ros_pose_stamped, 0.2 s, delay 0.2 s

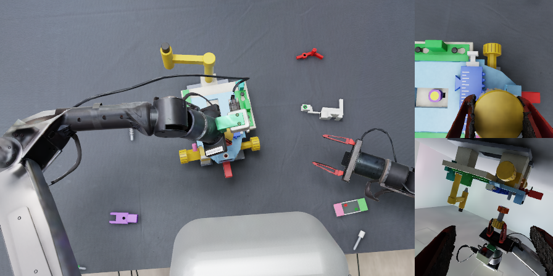R 345 -266 145, 47 86 -20, -87 40 -30, 63. L 394 -21 205, 5 -50 -86, -100 -8 -2, 38. Camera 169 47 1035, 26 -3 -97, -10 -99 0
right_pose: {position: {x: 0.3452, y: -0.2658, z: 0.1454}, orientation: {x: -0.492, y: 0.599, z: 0.236, w: 0.587}}
right_gripper: {position: 0.0631}
left_pose: {position: {x: 0.3945, y: -0.0206, z: 0.2047}, orientation: {x: 0.707, y: -0.657, z: 0.198, w: 0.172}}
left_gripper: {position: 0.0376}

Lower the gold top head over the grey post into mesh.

right_pose: {position: {x: 0.3453, y: -0.2659, z: 0.1455}, orientation: {x: -0.492, y: 0.598, z: 0.236, w: 0.587}}
right_gripper: {position: 0.0634}
left_pose: {position: {x: 0.3904, y: -0.0203, z: 0.1832}, orientation: {x: 0.712, y: -0.651, z: 0.193, w: 0.182}}
left_gripper: {position: 0.0000}
